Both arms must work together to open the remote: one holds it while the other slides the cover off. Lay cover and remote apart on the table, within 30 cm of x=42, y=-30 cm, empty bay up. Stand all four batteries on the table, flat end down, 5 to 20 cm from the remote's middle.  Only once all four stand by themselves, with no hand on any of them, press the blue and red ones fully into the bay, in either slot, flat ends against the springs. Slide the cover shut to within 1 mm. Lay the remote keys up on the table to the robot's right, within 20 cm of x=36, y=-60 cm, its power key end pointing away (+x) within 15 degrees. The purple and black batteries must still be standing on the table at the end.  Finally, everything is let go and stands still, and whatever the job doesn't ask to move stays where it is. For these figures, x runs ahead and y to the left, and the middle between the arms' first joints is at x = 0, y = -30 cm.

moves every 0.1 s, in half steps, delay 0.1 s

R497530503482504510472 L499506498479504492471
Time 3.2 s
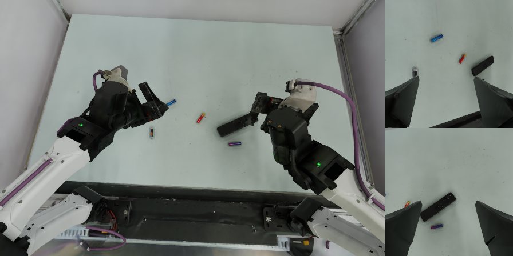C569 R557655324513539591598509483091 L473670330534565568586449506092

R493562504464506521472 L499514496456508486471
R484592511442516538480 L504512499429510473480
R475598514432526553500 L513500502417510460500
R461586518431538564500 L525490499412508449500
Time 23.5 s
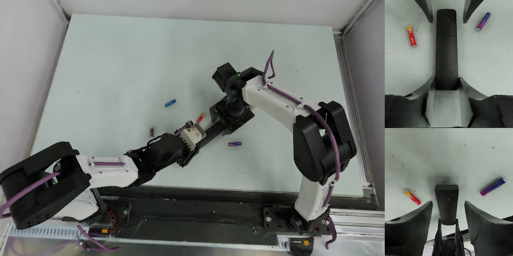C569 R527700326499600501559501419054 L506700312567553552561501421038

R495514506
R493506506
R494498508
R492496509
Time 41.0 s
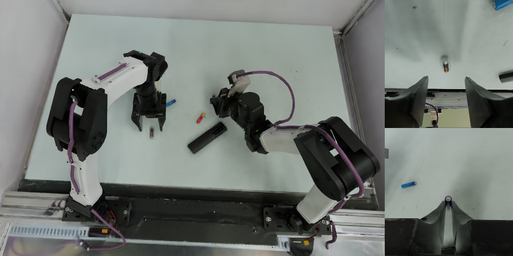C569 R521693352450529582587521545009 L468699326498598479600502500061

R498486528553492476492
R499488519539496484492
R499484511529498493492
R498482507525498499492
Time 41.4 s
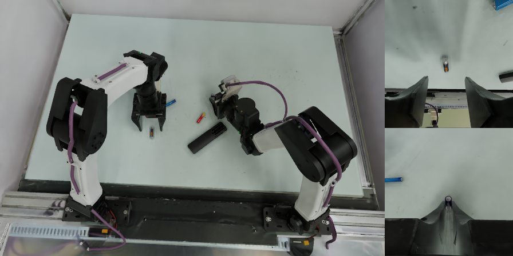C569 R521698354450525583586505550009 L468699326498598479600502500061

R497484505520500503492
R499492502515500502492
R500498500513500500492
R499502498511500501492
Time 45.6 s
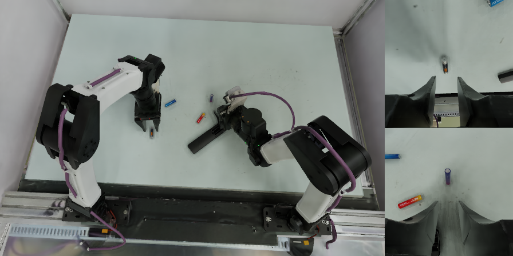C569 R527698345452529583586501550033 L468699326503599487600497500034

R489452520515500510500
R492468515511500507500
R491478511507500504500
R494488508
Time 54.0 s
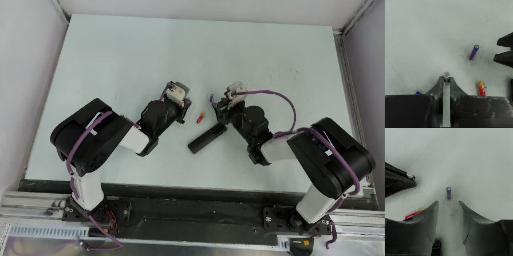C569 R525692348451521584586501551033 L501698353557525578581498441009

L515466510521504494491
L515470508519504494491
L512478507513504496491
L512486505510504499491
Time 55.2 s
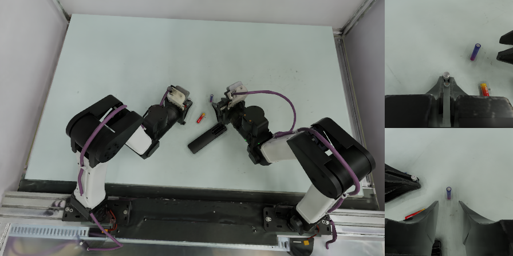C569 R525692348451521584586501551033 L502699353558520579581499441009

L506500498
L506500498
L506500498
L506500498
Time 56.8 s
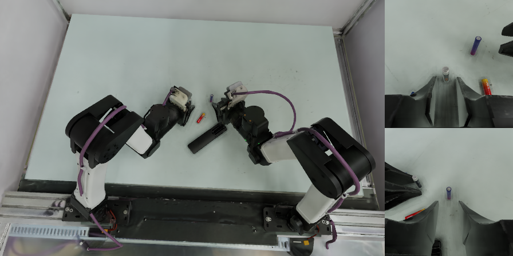C569 R525692348450521584586501551033 L502702352558525577580502440033

L504478505508500493500
L504478505508500493500
L504478505508500493500
R508514479494494481500 L504480505507500494500
R515528458486490460500 L504482505507498494500
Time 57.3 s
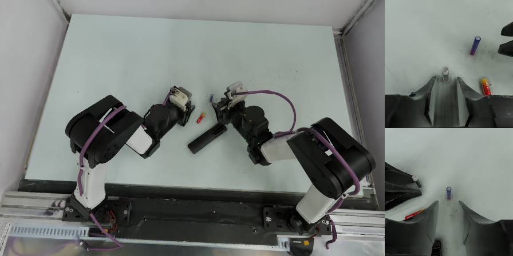C569 R525692348451522584586500551033 L502701353558524578580502440033

R520534434481480435500 L494480495505498494500
R525536415479472414500 L487478483
R529538416481466401500 L477474473500500500500
R532540424481462395500 L477458471
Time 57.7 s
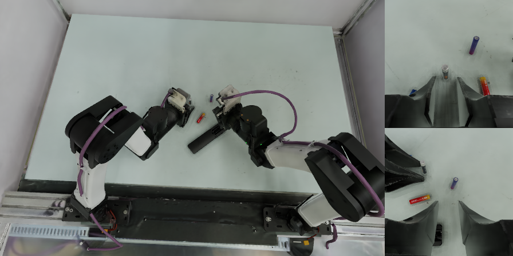C569 R525692338450540576576479561033 L500701350558524577580501440033

R528534440483456394500 L459450473490494507500
R526526448486452396500 L434466467475488520500
R524520453486446398500 L411486466459482531500
R520520456487442400500 L392506465450476536500
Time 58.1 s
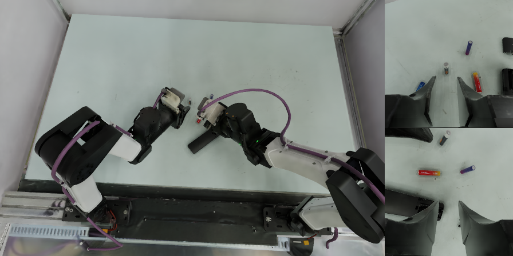C569 R525693332457564563544454577033 L496688346558524578580501440033

R516518464486438402500 L373532465439470541500
R512524469482436405500 L368542462433468543500
R511534474478434404500 L368526462433468541500
R510536476477432407500 L368506462436468538500
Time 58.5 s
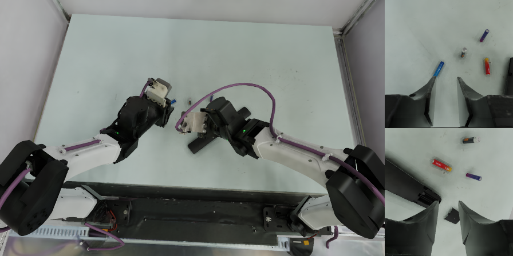C569 R521691330468581550499447585033 L480685343543548577587500451033

R506532484475428409500 L367494460437468533500
R500528487474426412500 L369490458436468529500
R494526495474426418500 L381490458439472526500
R492526500473426424500 L395488456444476523500
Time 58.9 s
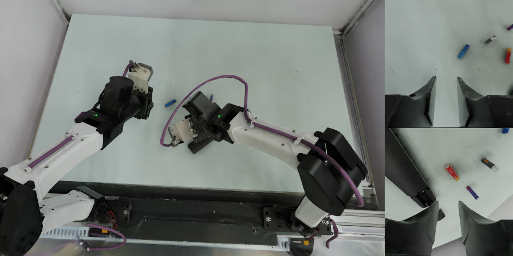C569 R515693332485592535454462580033 L462679343525567570594501466033

R494528502474434433500 L421490459453482518500
R499530502476440440500 L437492464460488514500
R504528499479454450500 L457502469470494511500
R507528496482462460500 L471510473478498509500
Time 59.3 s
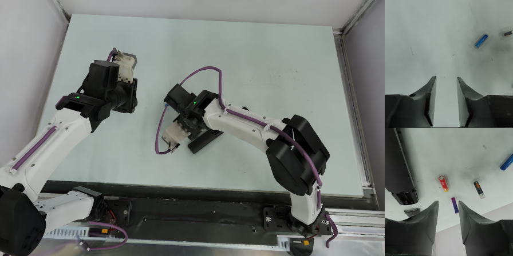C569 R509696337497596527426480565033 L453675342515577562597501475033

R514520490485476469500 L482514476481500508500
R521516486487484477500 L487510483485502506500
R524512482490492480500 L488506487489500505500
R524510482490494482500 L489504491491500505500
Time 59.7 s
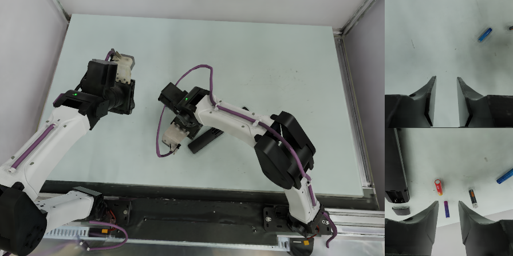C569 R508697337501597524420486558033 L452677340515580558597501474033

R522510483491496484500 L489502493493500504500
R520510484492496486500 L491500497495500504500
R519510486492498488500 L495502497
R516508489493500490500
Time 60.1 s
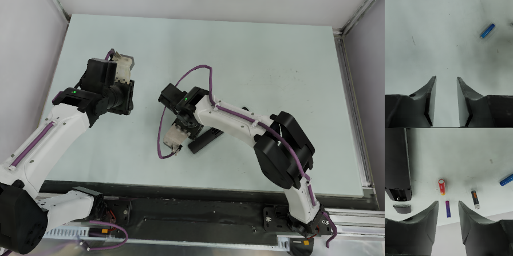C569 R509698336504597522418491557033 L451677339513582556597502474033

R510504493496500493500
R505500496
hold
hold
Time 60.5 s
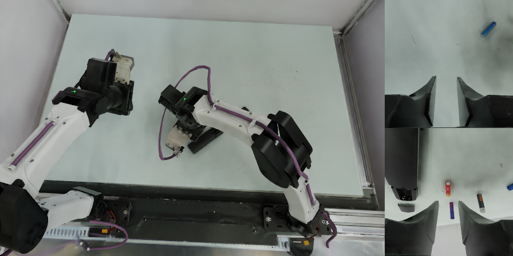C569 R511699335508598520418495557033 L451677339513582555597502474033

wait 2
R502512499498502501500
R504520499498504499500
R504524499
R504530499495504497500
R502530499495502497500
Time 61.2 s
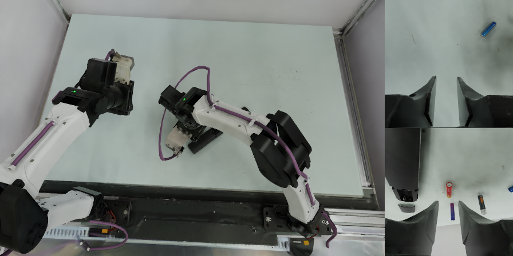C569 R511700335509598519418496557033 L451677339513582555597502474033

R502530499
R501528502497502497500
R499526502
R497526503498502499500
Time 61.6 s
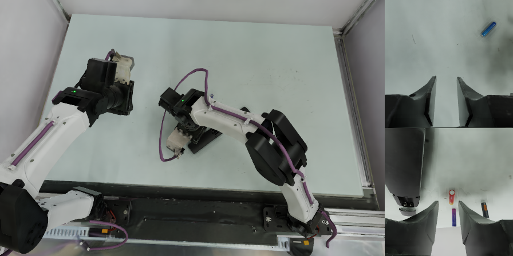C569 R511704335512598517418500557033 L451677339513582555597502474033

R497518505
R495510506
R493502506
R493502506
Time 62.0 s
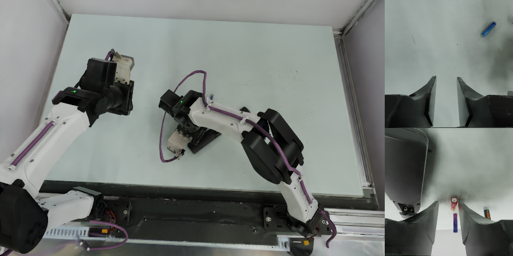C569 R512706334513598516418501557033 L451677339513582556597502474033

R493502506
R493502506
R493502506
R495502506
R497502503
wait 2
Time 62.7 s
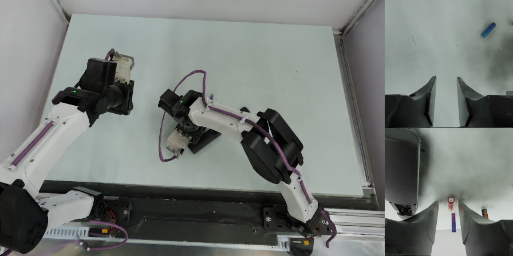C569 R511706335512598517418500557033 L451677339513582556597502474033

R500502500498502501467
R500500500498502501467
R500500500500502500479
R503500497499502498492
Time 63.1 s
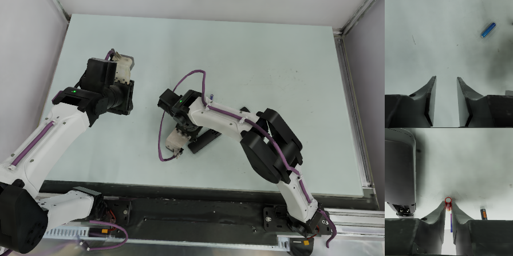C569 R510706336512598517418500557009 L451677339513582556597502474033

R503500497499500498492
R505500496499500498492
R503500497
R503500497
R503500497
R505500496
R503500497
R503502497
R503502497
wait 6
R501480498501502502492
R499462496
R469438495515516531492
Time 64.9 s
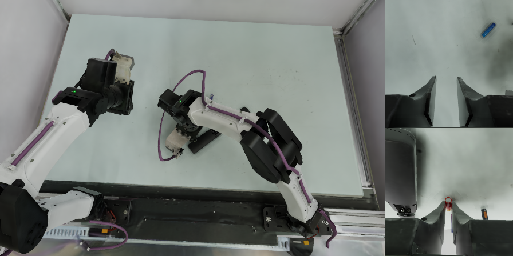C569 R511706335513598516418501558009 L451677339513582556597502474033

R438412495532530557492
R411402489541544588492
R393398484544552608492
R393414477537558616492
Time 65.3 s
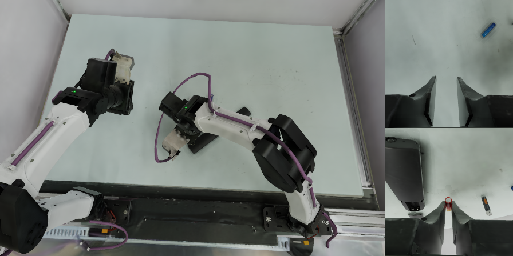C569 R507698330494596528431476568009 L451677339513582556597502474033

R402430473524558618492
R409432468515556621492
R411426468508552625492
R409412467503548630492
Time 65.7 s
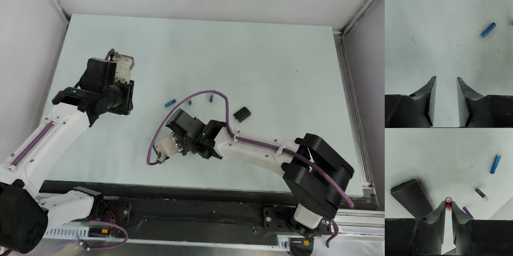C569 R502697321465584541468448579009 L451677339513582556597502474033

R404402466498542634492
R406394463493534638492
R407388461488528641492
R415386458483520639492
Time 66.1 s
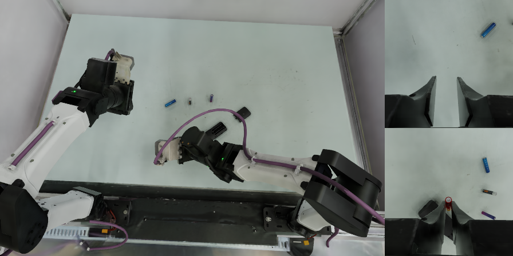C569 R496695312438562548512447584009 L451677339513582556597502474033

R420384455480514635492
R430394454476506624492
R438408454475502614492
R449432461475500593492
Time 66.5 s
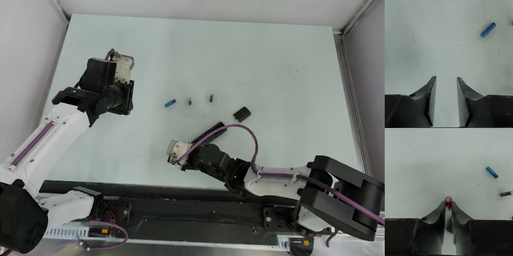C569 R490692304419535548540472587009 L451677339513582556597502474033

R460454464475498576492
R468464470480496558492
R474468476485496548492
R479470485492496536492
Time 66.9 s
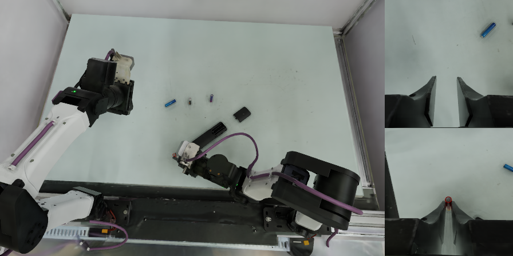C569 R488696299414525545545494589009 L451677339513582556597502474033

R481474491498496528492
R484476494502498522492
R484482496504498520492
R488490495503498516492
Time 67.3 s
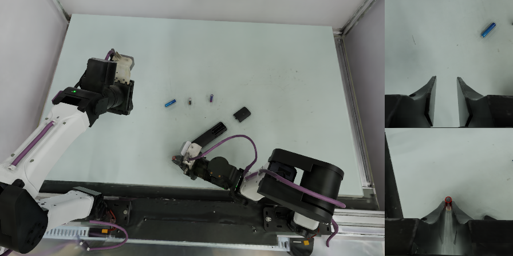C569 R488699298414524544545499589009 L451677339513582556597502474033

R491494497503498512492
R496502495502498508492
R498510494501498502492
R500510494
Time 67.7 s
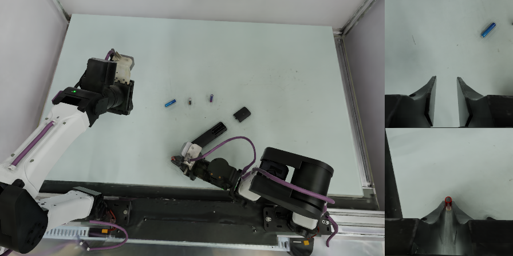C569 R487699299413521544545500589009 L451677339513582556597502474033

R500510494
R500510494
R500510494
R500510494
R500510494
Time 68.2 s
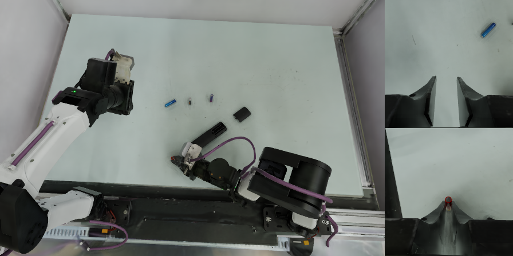C569 R487699299413521544545500589009 L451677339513582556597502474033

R502510493
R502510493
R502510493
R503510495
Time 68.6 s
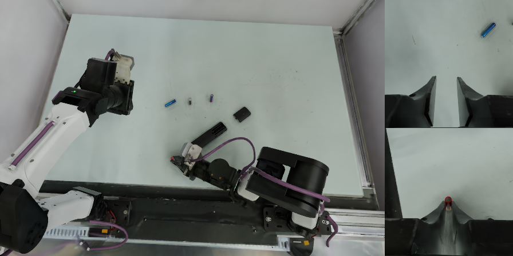C569 R486699298413520544545500589009 L451677339513582556597502474033

R503510495
R505510496
R505510496
R505506496497498497526 L527494527519512486500
R503504497497498497526 L554486557540524472500
R503502497498500499523 L581484576560542462500
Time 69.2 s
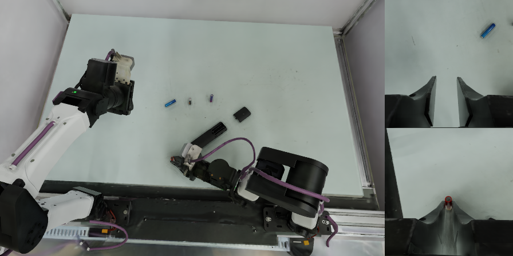C569 R488703297413525543545500589032 L453679340518580557596499472033

R491474505503500510500 L598468590574554455500
R500470500502500508500 L600466585579558456500
R509464495504500507500 L598466577578560460500
R518458490504500507500 L592480563569560467500
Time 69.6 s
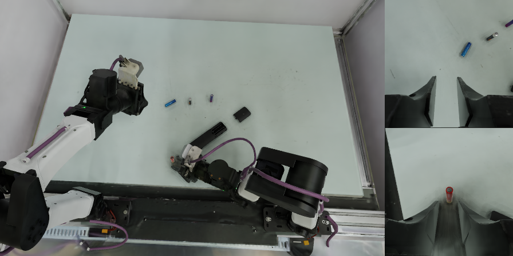C569 R489703297413525543545501589033 L466683347546558567586490449033

R524452491504500507500 L586486550567558472500
R521442494504500507500 L577492542560554476500
R516430497505502509500 L570496531556552479500
R506418505508502514500 L560498526549544483500
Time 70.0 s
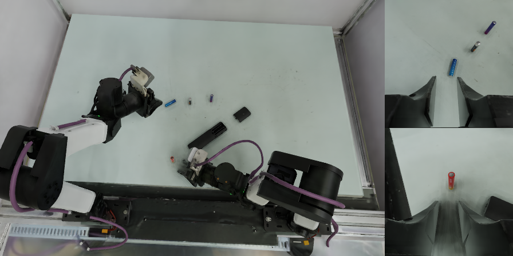C569 R495703293415531542544501590033 L477691351568540562569492428033

R493408511512502519500 L550502521542540486500
R486416515513502523500 L538502516533532490500
R484428515513502521500 L531504512525526493500
R482434516513502521500 L521490515521516494500
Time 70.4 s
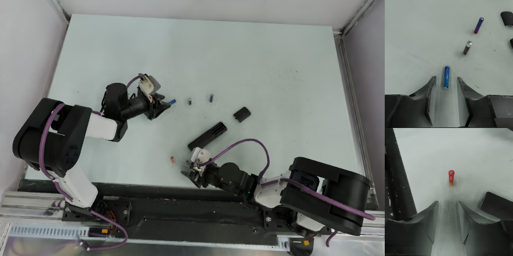C569 R497700292415532541544501590033 L482698351579531553557495418033

R480432516513502521500 L515476516519510494500
R478428517513502523500 L510470520518508497500
R478426519514502525500 L510470518516506497500
R478430519514502525500 L507474517514504498500
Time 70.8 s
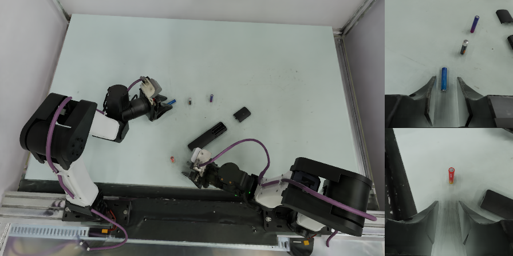C569 R497699292415531542544501590033 L483698351581529552555497416033

R480442516512502519500 L506476519512504499500
R483458513509500516500 L505478517510504499500
R486470510507500510500 L503484512508502498500
R490478509505500509500 L499494504
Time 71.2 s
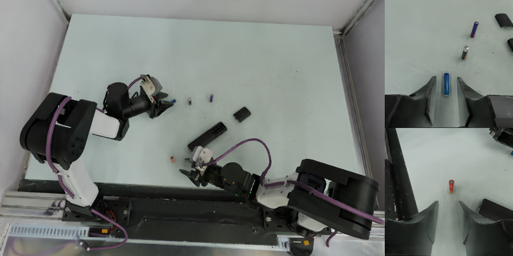C569 R495693293413524542544501590033 L485695354582525552553501415033

R492486507
R493492504 L498504499
R497498503 L497506497
R501504502 L497506497
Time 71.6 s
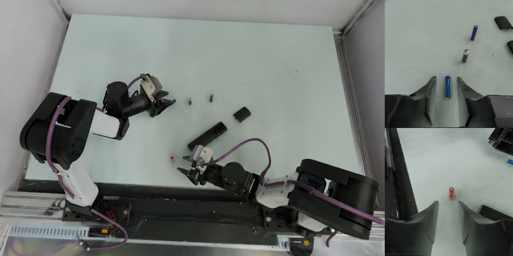C569 R493691293412520543544501590033 L485694354582524552553502415033

R502508499 L497506497
R502508501 L497506497
R502508501 L497506497
R502508501 L499506496
R502508501 L499506496
R502508499 L499506496
R502508499 L499506496
R502508499 L499504498
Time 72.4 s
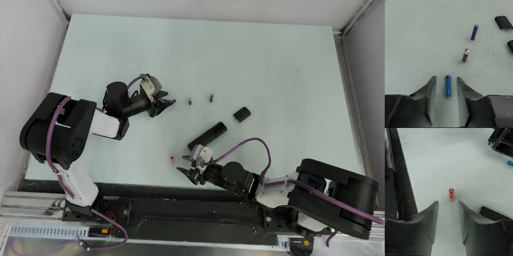C569 R493691293412520542544501590034 L484694354582524552553502415033

R502506499
R502504499
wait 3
L502510501
L504518501
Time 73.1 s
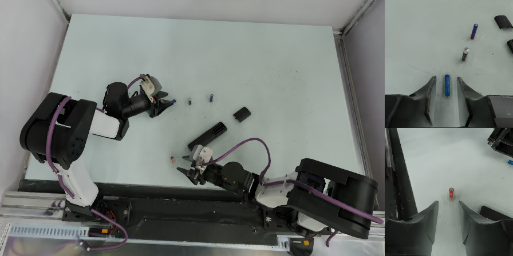C569 R494691293412521542544501590034 L484695353582524552553501415033

L504526501
L504524499
L506516500
L506506500
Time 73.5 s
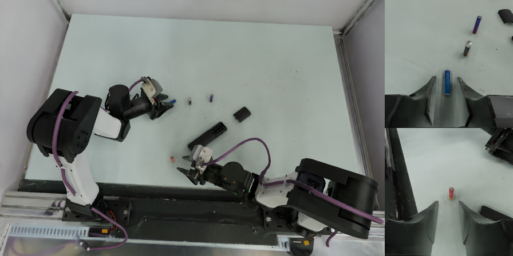C569 R494691293412521542544501590034 L484700353581526552554500416033

L507504502
L504504501
L504510501
L506512500
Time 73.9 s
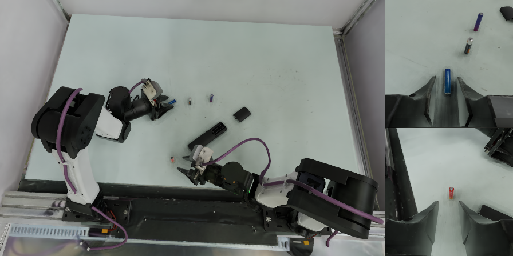C569 R494692293412521542544501590034 L484702354581525552554500416033

L506506500
L506504498
L505504496
L505504496
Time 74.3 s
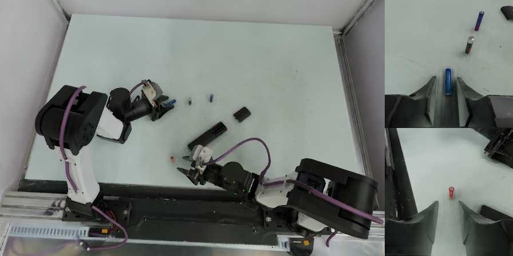C569 R494692293412521542544501590034 L484702354582524553554501416033

L505504496
L503504497
L503504497
L501504498
L501504498
L501504498
hold
L501504498
L499504498
L501504498
L501504498
L499504498
L499504498499500502467
L501504498499500502467
L499504498499500502478
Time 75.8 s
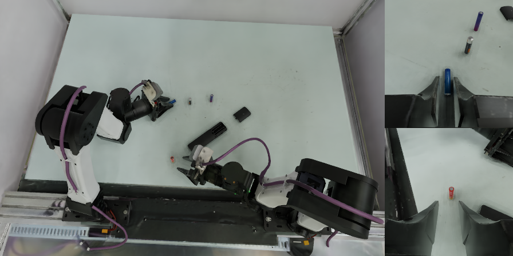C569 R494692293412521542544501590034 L485702354582524552553501415009

L498502501499498502491
L498504501498498501491
L498502501498498501491
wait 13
L499488496494500502491
L500474492490500503491
L499466475476498509491
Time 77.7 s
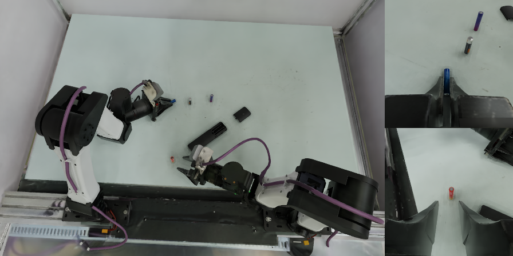C569 R494691293412521542544501590034 L484702354581527553555500416009

L503460460462500513491
L510458449455500517491
L514460448453500518491
L515464452452500522491
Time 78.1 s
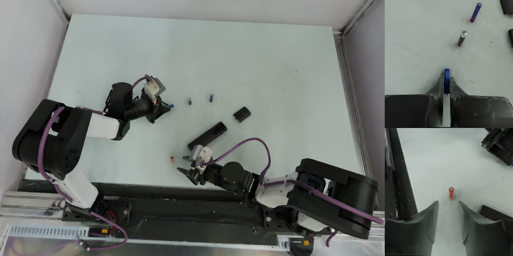C569 R494691293412521542544501590034 L483699346575547547559487420009

L512472450449498525491
L509470445447496532491
L508466443448496536491
L507462439448498544491
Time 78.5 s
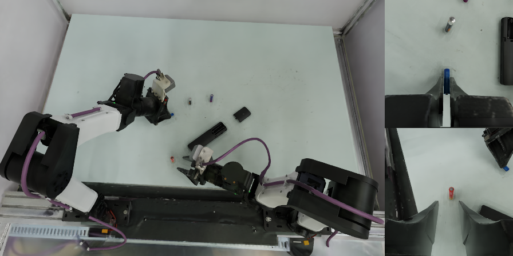C569 R494691293412521542544501590034 L484699338562572532564478426009

L507462438448498551491
L506464436451500558491
L505478432449500567491
L505494434451502573491
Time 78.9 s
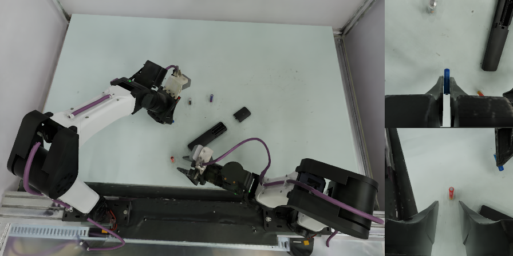C569 R494691293412521542544501590034 L486693330536592512569482430009

L508498441457502573491
L507510454467502566491
L505520461473502558491
L504526472480500546491
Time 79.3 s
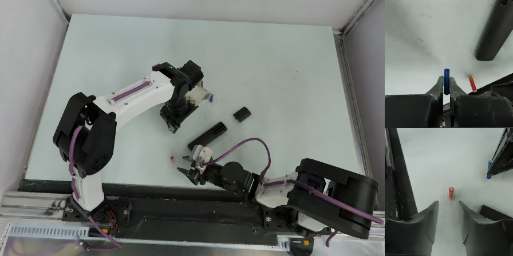C569 R494691293412521542544501590034 L488696322499600493569495428009

L509528483487498533491
L512524492494496516491
L515518500499494502491
L516514506501494496491
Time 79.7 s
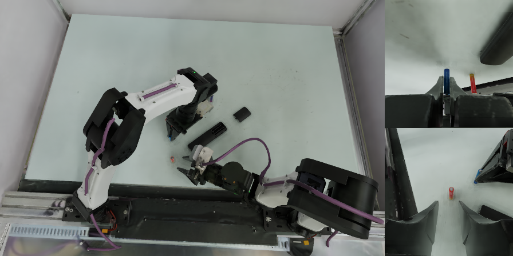C569 R494691293412521542544501590034 L486700318481597487568503427009

L516518506500494494491
L515520502498494494491
L512524499496494495491
L512524497496494495491
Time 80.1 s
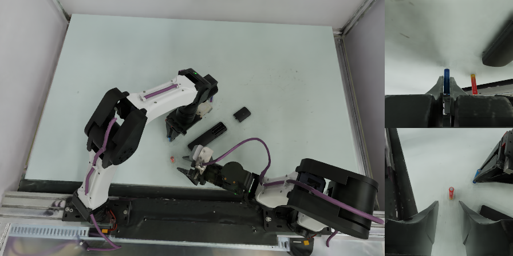C569 R494691293412521542544501590034 L486701318479597487568505427009

L511524495494494495491
L514522498496494493491
L516518499498494492491
L517516501497494490491
